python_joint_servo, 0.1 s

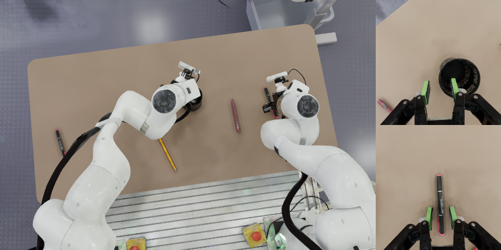R joints 10 3 -6 -144 8 162 -13, 531 -379 27, 25 5 -97, 19 -98 -1, 31. L joints -24 24 -13 -100 13 143 -13, 604 -20 110, 29 -17 -94, -50 -87 0, 39. Camera 253 5 1494, 16 -2 -99, -14 -99 0
right.servo_j([0.174, 0.050, -0.111, -2.510, 0.147, 2.824, -0.228])
right.gripper.move(0.031)
left.servo_j([-0.420, 0.422, -0.224, -1.744, 0.233, 2.494, -0.219])
left.gripper.move(0.039)

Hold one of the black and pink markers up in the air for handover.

right.servo_j([0.178, 0.074, -0.109, -2.514, 0.138, 2.855, -0.212])
right.gripper.move(0.029)
left.servo_j([-0.424, 0.443, -0.218, -1.740, 0.241, 2.514, -0.226])
left.gripper.move(0.040)
